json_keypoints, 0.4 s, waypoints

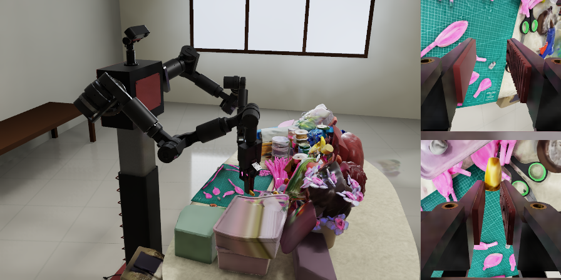R 565 -185 114, -4 16 -99, -53 -84 -12, 14. L 472 0 171, 12 -50 -86, 18 -84 51, 30. Camera 939 -1677 888, -32 88 -34, 94 34 0
{"right": {"points": [569.5, -204.2, 232.5, 574.0, -170.7, 116.1, 555.9, -199.6, 112.2]}, "left": {"points": [457.5, 59.9, 273.4, 476.8, -20.9, 183.3, 467.7, 20.9, 157.7]}}

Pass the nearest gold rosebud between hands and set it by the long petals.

{"right": {"points": [510.4, -150.3, 205.9, 496.5, -73.4, 113.4, 493.4, -100.7, 96.7]}, "left": {"points": [457.5, 59.6, 273.6, 476.9, -22.0, 183.9, 467.5, 21.6, 157.2]}}
